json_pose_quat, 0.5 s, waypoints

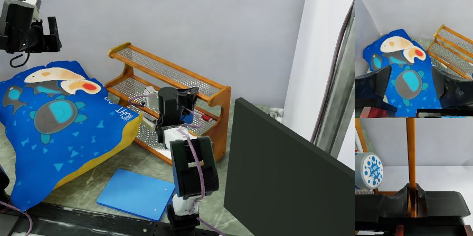R 367 -260 295, 100 -6 -1, 1 1 100, 12. L 296 199 456, 95 10 -30, 13 -99 5, 88. Camera -710 -437 1030, 77 17 -61, 21 -98 0
{"right": {"position": [0.367, -0.260, 0.295], "rotation": [0.514, 0.516, 0.490, 0.479], "gripper": 0.012}, "left": {"position": [0.296, 0.199, 0.456], "rotation": [0.016, -0.805, -0.067, -0.589], "gripper": 0.088}}

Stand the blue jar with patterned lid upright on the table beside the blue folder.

{"right": {"position": [0.366, -0.261, 0.286], "rotation": [0.510, 0.520, 0.493, 0.475], "gripper": 0.000}, "left": {"position": [0.296, 0.199, 0.457]}}
